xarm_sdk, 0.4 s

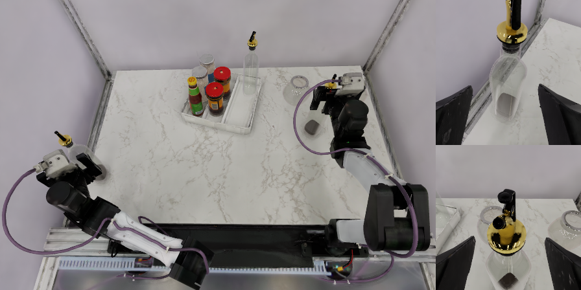R 430 -302 236, 100 0 -2, 0 -100 0, 77. L 183 469 226, 86 50 -7, 50 -86 5, 75. Camera -174 0 949, 49 6 -87, 2 -100 -5
right.set_servo_cartesian([430.3, -302.3, 236.0, 165.7, -89.0, 14.4])
right.set_gripper_position(776)
left.set_servo_cartesian([182.8, 469.2, 226.0, 145.8, -85.4, 64.3])
left.set_gripper_position(749)

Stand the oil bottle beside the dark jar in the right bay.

right.set_servo_cartesian([430.2, -302.3, 235.8, 164.7, -89.1, 15.5])
right.set_gripper_position(766)
left.set_servo_cartesian([185.3, 467.9, 243.8, 64.6, -89.9, 144.6])
left.set_gripper_position(759)
